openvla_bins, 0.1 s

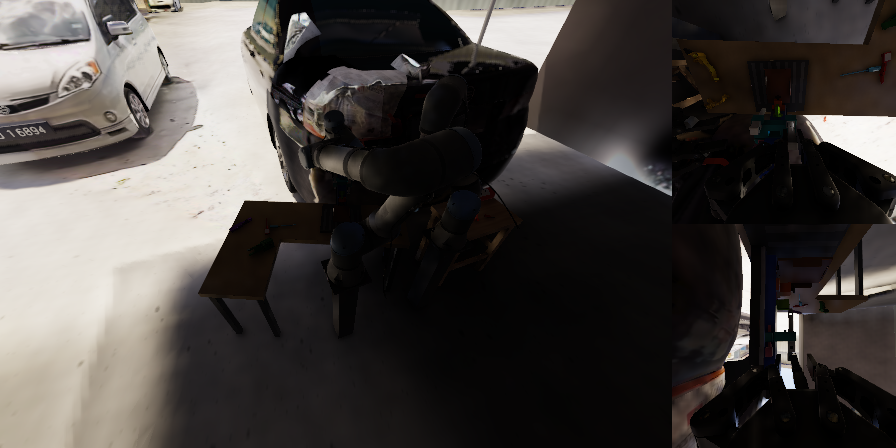R 127 -221 1153, -96 16 21, -2 73 -68, 42. L -4 -229 1137, 1 48 88, -100 -1 2, 16. Camera 1448, 0 -70 -71

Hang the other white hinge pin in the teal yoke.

128 128 128 128 128 128 122 128 129 128 128 128 128 0
